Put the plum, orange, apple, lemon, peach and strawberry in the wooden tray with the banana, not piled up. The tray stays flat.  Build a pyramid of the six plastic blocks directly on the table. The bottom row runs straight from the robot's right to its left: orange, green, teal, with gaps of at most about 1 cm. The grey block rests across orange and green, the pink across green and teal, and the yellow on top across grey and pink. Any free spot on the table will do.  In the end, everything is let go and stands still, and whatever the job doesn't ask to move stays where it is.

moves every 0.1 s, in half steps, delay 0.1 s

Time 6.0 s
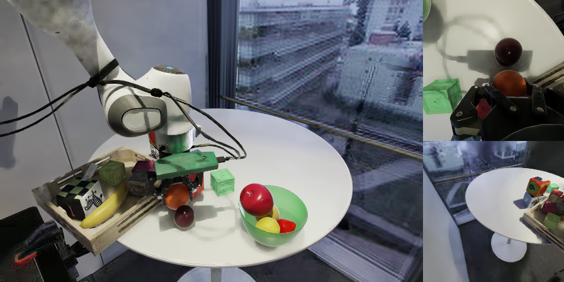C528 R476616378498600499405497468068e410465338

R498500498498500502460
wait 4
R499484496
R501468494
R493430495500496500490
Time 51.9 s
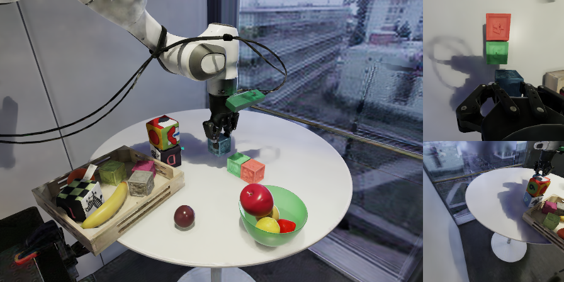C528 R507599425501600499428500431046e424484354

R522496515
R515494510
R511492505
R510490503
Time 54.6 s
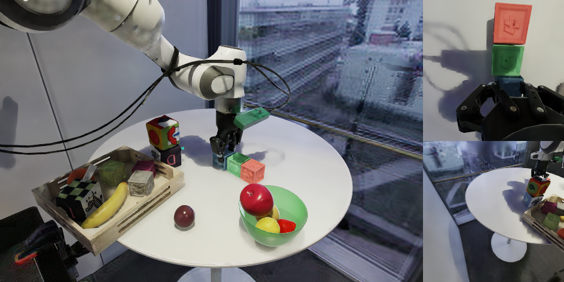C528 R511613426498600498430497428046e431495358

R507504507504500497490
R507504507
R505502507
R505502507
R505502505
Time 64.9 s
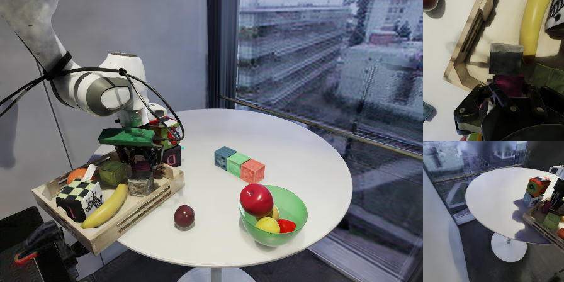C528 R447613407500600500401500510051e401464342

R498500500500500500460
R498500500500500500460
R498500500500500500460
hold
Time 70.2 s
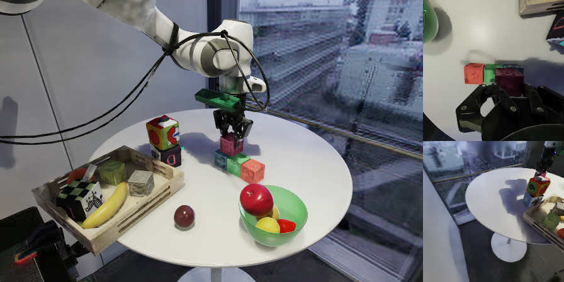C528 R515597423498600499429499570046e426488355

R505520505
R505516505
R505512507
R505510507
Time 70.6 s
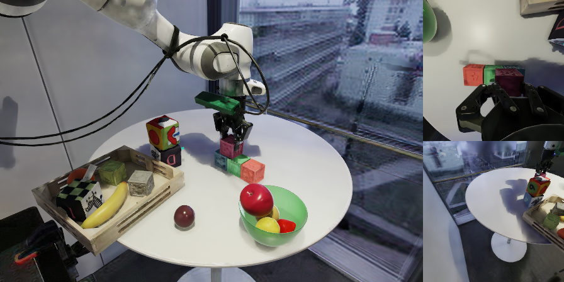C528 R515599422498600498429500570046e427488356

R505510507
R505510507
R501510504
R500508502
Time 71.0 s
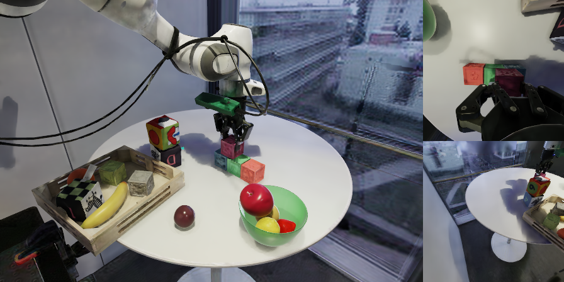C528 R515600423499600499429500570046e427489356

R498504502
hold
hold
hold
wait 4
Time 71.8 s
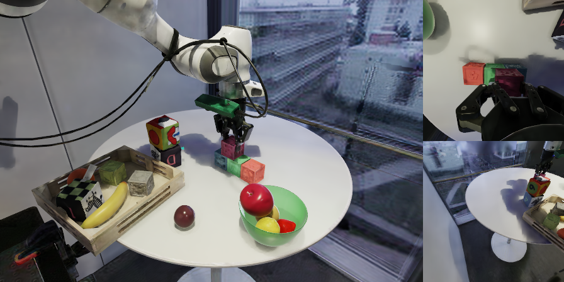C528 R516600423500600500429500570046e427489356

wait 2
R496500501500500500539
R498500502500500500539
R498500502500500500539
R500498500500500500531
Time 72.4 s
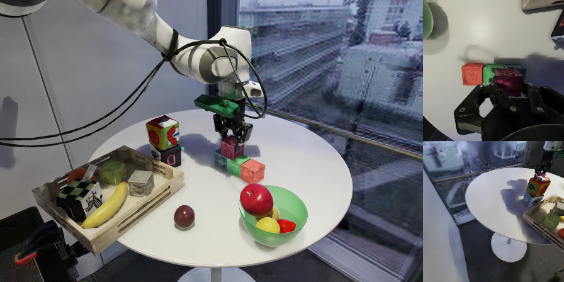C528 R515601423500600500429500570058e427488356

R506494497498500500523
R509492495498500500514
R509492495498500500506
R506492497
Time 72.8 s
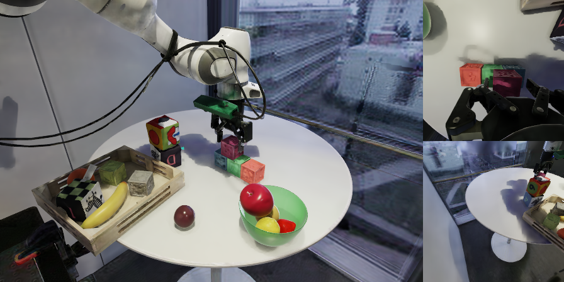C528 R514601423499600500429499570085e427488356

R506494499
R504494499
R502498498
hold
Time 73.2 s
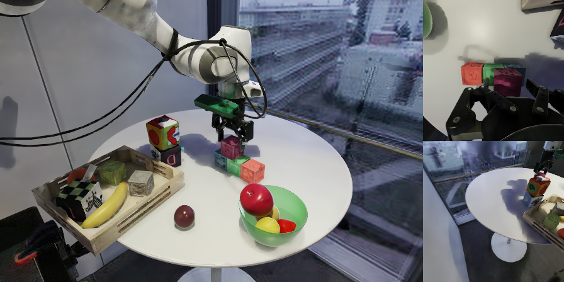C528 R515600424500600501429499570085e427488356

R500500496
R500502496
R495490489
R490480483498502498500
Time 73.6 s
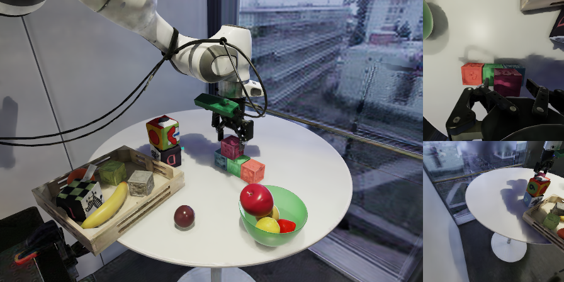C528 R515600423499600500429499570085e426488356

R472456468498510498500
R450434451498518500500
R414414431498532500500
R386404415500542500500
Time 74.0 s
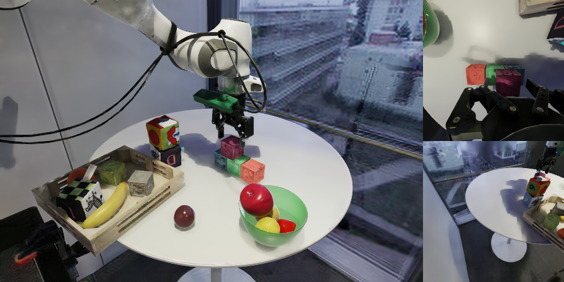C528 R514595420500600500432500573085e424484353

R358410408500552500500
R341420403500560500500
R328440406500564500500
R324456411502566498500
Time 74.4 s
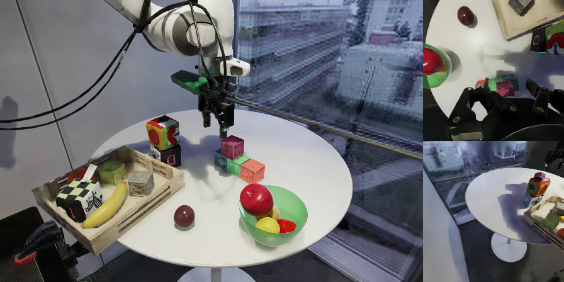C528 R499581410499600498452501588085e412469343

R323478419504566497500
R324496425505566495500
R325520436505564495500
R327538446507560495500
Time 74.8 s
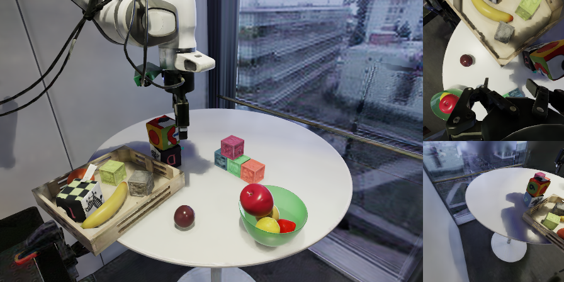C528 R476577399498600497482503598085e399459329

R347560463507552493500
R368574475507544493500
R405580488507534493500
R432578495507524495500
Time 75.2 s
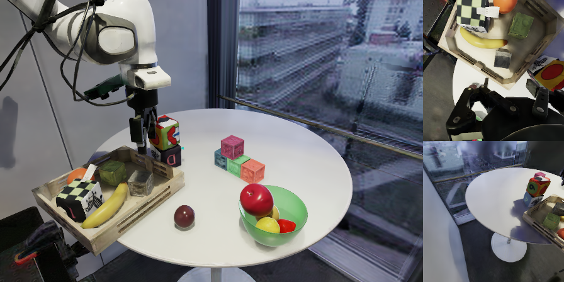C528 R455585394498600497507503600085e392455320

R462562499507516495500
R479550503504510497500
R489532507504508497500
R493520509504506497500
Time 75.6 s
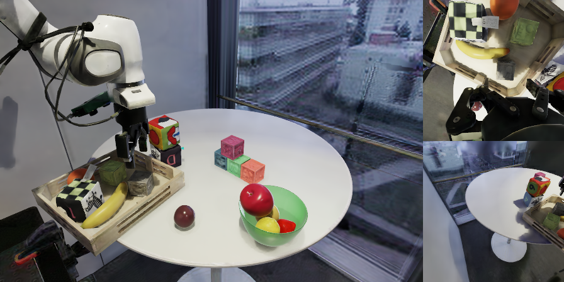C528 R449594392499600497513503599085e392455321

R493512511506506497500
R491508511506506497500
R491508511506506497500
R491508509504504499500
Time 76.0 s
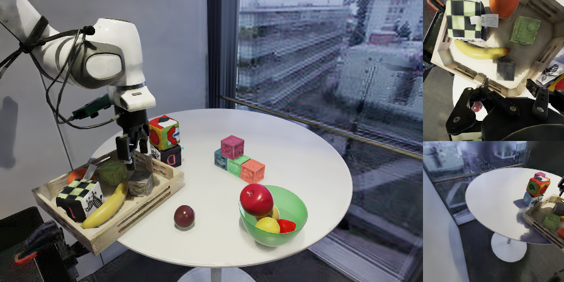C528 R450595393499600498514502599085e392456322

R489508507
R491506505
R496504503
hold
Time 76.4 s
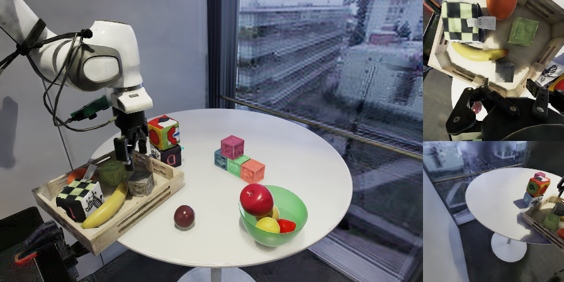C528 R448596393500600499515501599085e392456322

hold
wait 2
R502516500
R502534500
R502560500500500500500
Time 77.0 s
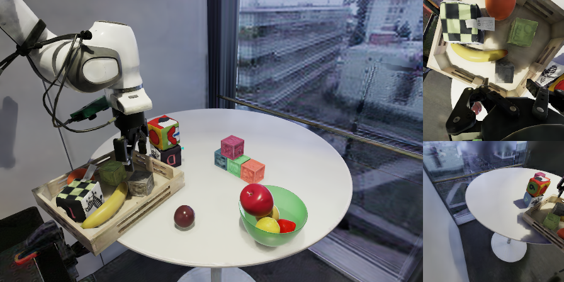C528 R448597394500600500516500599085e392456323

R502580500
R502582500
R502578500
R504558500
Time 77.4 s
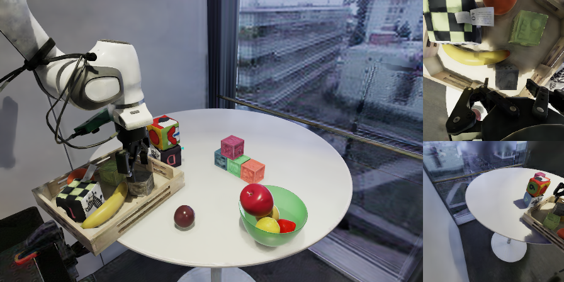C528 R448606394500600500518500598085e396458330

R504540500
R506520503
R507506505
R507498505
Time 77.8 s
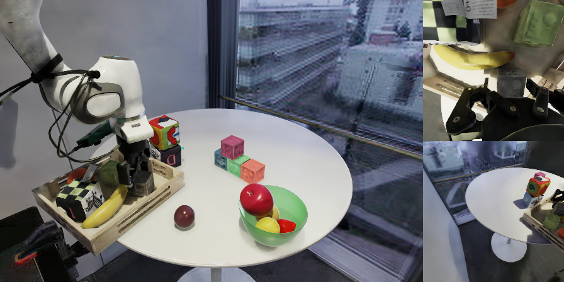C528 R448613393500600499518501598085e398461336

R507496505
R507496505
R507496505
R507496505
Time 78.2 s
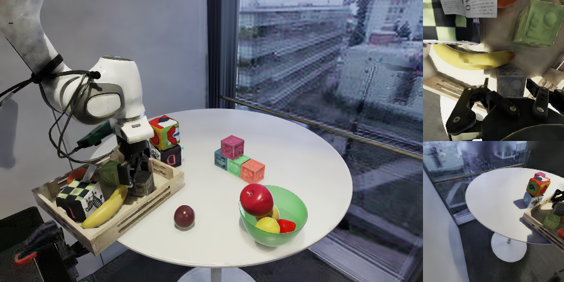C528 R448613393500600499517501599085e398461336

R506498503
hold
hold
hold
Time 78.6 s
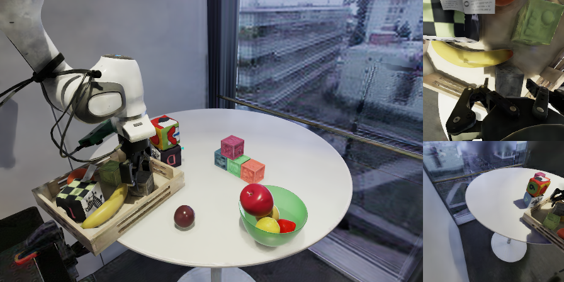C528 R449613394500600500516500599085e398461336

hold
hold
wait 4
R498498500500502500460
R498498500500502500460
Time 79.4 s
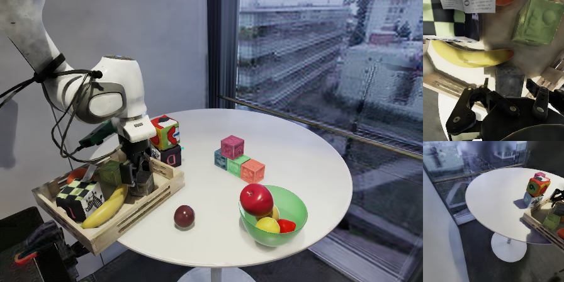C528 R449613394500600500516500599084e399461336

R498498500500502500460
R498498500500502500460
R500498500500502500460
R500498500500502500460
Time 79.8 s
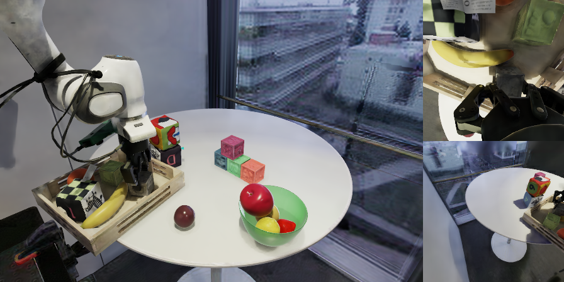C528 R449613394500600500516501599051e399461336

R500500500500502500460
R500502500500502498460
R500502500500500498460
hold
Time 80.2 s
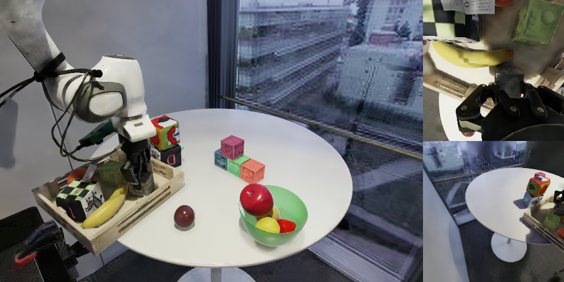C528 R449613394499600499516501599046e398461336

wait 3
R500484500500500498490
R500468500
R504424500500506498490
R508384501500510500490
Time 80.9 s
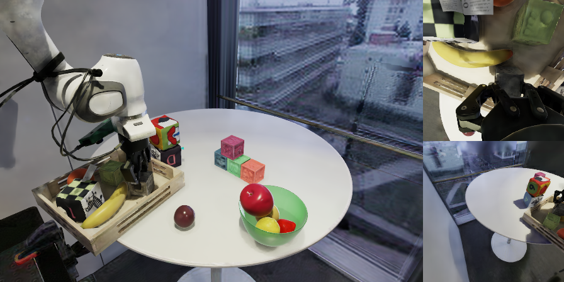C528 R449612394500600499517501599046e398460334

R530340504500518500490
R552312506502524500490
R591322511502530500490
R621344515500534500490
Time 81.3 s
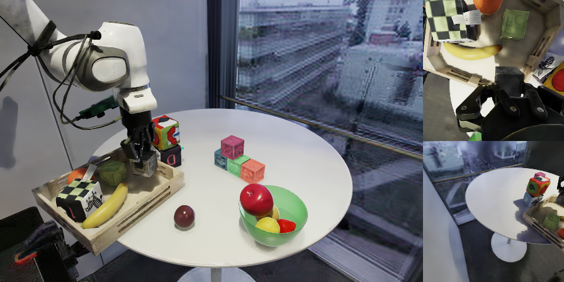C528 R452596396500600499524500597046e394457326

R655396519498536502490
R676442528496538501490
R687486538496538503490
R693516548495538505490
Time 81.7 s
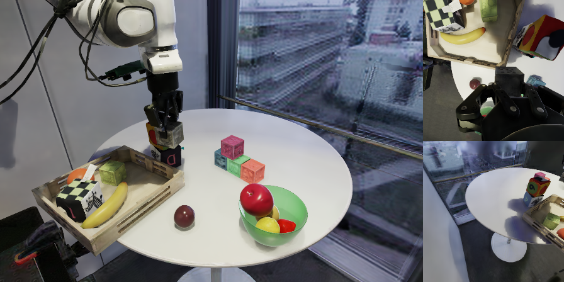C528 R471575399502600502542497591046e394456321

R697532555495536505490
R698536559495536505490
R686536558495530505490
R677534554497526506490
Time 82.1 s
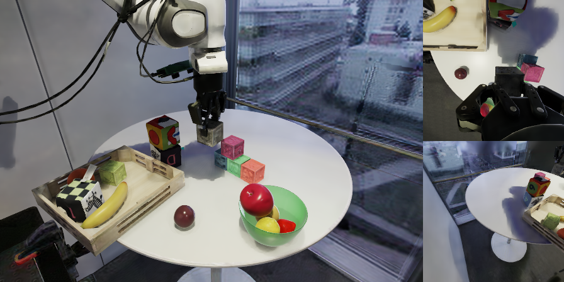C528 R498576404502600501559498581046e408464337

R647536549498520504490
R624536542500516504490
R585534533500510504490
R557530527500506504490
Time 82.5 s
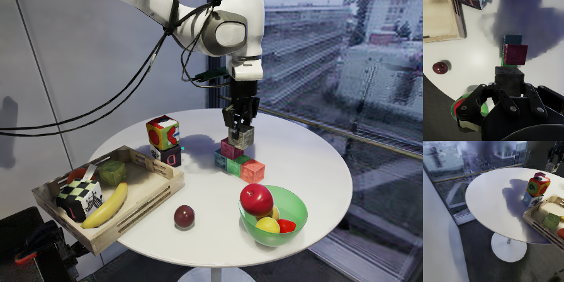C528 R521582409501600500568499573046e422479349

R532516520
R516504516
R507494511
R503490506
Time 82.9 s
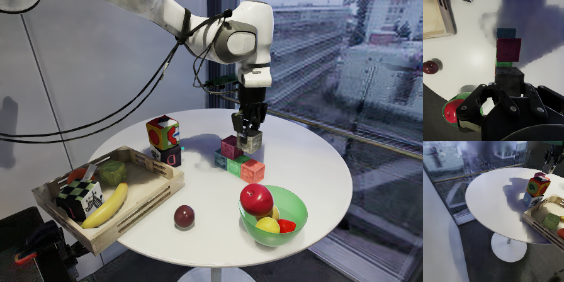C528 R527587411502600498570500571046e427486353

R501490504
R504494502
hold
hold
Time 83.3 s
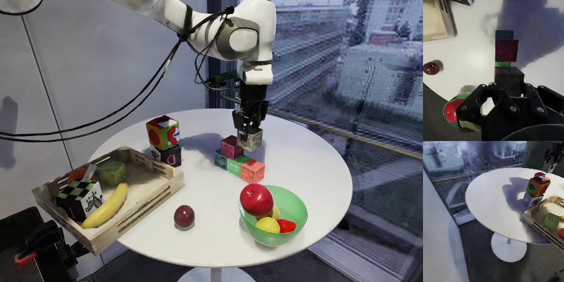C528 R527586412500600499571500571046e428487353

R500504500
hold
hold
hold
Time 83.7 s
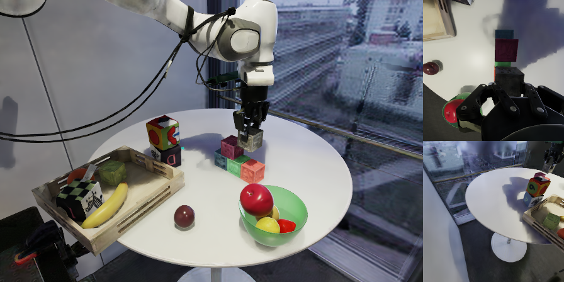C528 R528586412500600499571501571046e428487353

hold
R496514501
R496532503
R494550503
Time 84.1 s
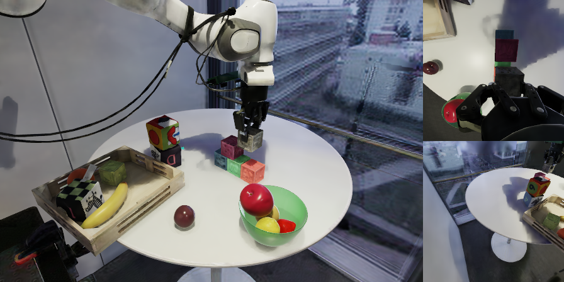C528 R528587412499600499570501571046e429488353

R493564505
R497564506
R499558506
R501544504
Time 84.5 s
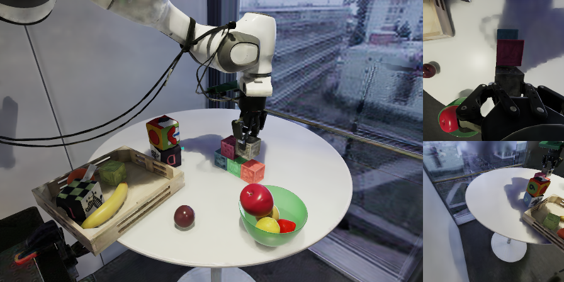C528 R527594412498600498570503571046e430491355

R501532504
R500522502505500495490
R500516502505500495490
R500510502
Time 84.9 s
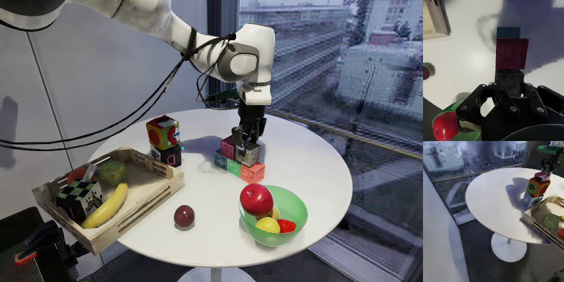C528 R527599413498600498570503571046e431493356

R498508502
R498506502
R498506502
R498506502
